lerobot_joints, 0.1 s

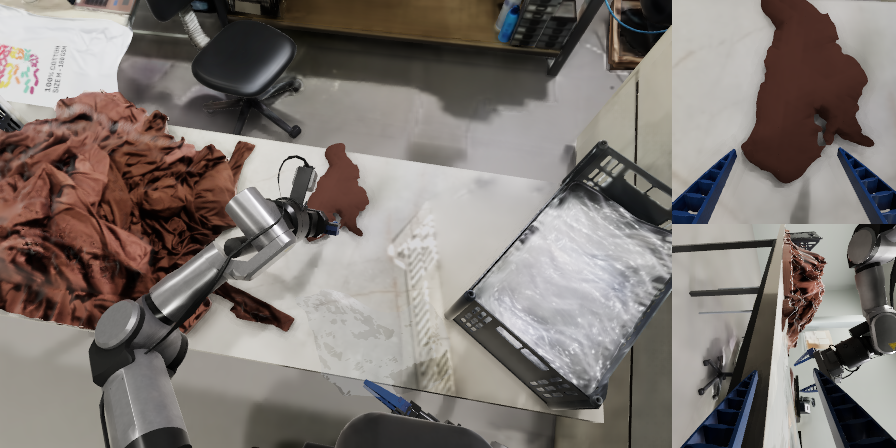R joints -3 -57 65 -109 157 32 -4, 211 -10 17, 45 89 -5, 3 4 100, 55. L joints -53 47 -36 -91 -128 -72 -129, 538 171 49, 49 -16 -86, -8 -99 14, 101. Camera 133 47 988, 40 7 -92, 17 -99 0
{"right_j1.pos": -3.0, "right_j2.pos": -57.4, "right_j3.pos": 64.9, "right_j4.pos": -108.6, "right_j5.pos": 157.2, "right_j6.pos": 32.3, "right_j7.pos": -4.0, "right_grip.pos": 55, "left_j1.pos": -53.2, "left_j2.pos": 47.1, "left_j3.pos": -35.6, "left_j4.pos": -90.7, "left_j5.pos": -128.2, "left_j6.pos": -72.1, "left_j7.pos": -129.4, "left_grip.pos": 100}

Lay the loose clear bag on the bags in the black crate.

{"right_j1.pos": -3.0, "right_j2.pos": -57.3, "right_j3.pos": 64.9, "right_j4.pos": -108.6, "right_j5.pos": 157.2, "right_j6.pos": 32.3, "right_j7.pos": -4.0, "right_grip.pos": 13, "left_j1.pos": -53.4, "left_j2.pos": 46.2, "left_j3.pos": -36.1, "left_j4.pos": -89.5, "left_j5.pos": -128.7, "left_j6.pos": -71.9, "left_j7.pos": -129.7, "left_grip.pos": 100}
